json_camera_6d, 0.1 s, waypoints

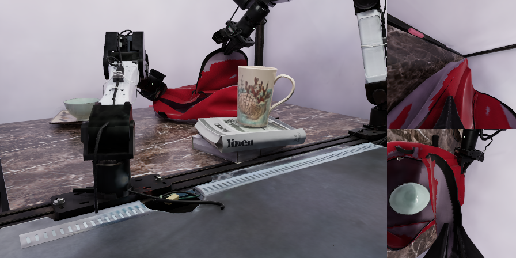R 108 -263 1173, -55 61 57, -54 -78 32, 15. L -105 -143 1282, 47 14 87, 45 -89 -10, 0. Camera 269, -1 -97 -25
{"right": {"position": [0.108, -0.263, 1.173], "rotation": [-0.640, 0.134, -0.757, -0.537, -0.782, 0.316], "gripper": 0.015}, "left": {"position": [-0.105, -0.143, 1.282], "rotation": [-0.759, -0.437, 0.483, 0.449, -0.888, -0.099], "gripper": 0.000}}

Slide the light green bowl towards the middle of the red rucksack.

{"right": {"position": [0.131, -0.239, 1.165], "rotation": [-0.661, 0.163, -0.733, -0.468, -0.853, 0.232], "gripper": 0.013}, "left": {"position": [-0.102, -0.134, 1.282], "rotation": [-0.757, -0.429, 0.493, 0.455, -0.887, -0.073], "gripper": 0.000}}
